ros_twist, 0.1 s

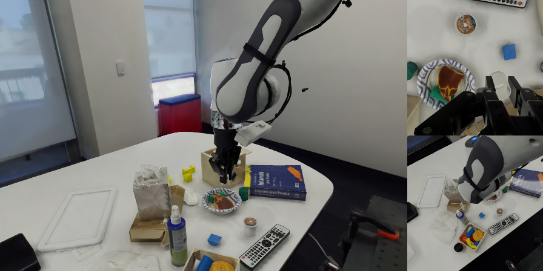R 543 -28 212, 0 0 -100, -2 100 0, 23. Camera 157 512 604, 61 -70 -36, -76 -65 -4

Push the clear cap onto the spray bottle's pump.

twist: {linear: {x: 0.031, y: 0.104, z: 0.021}, angular: {x: -0.04, y: -0.01, z: -0.01}}
gripper: {position: 0.000}
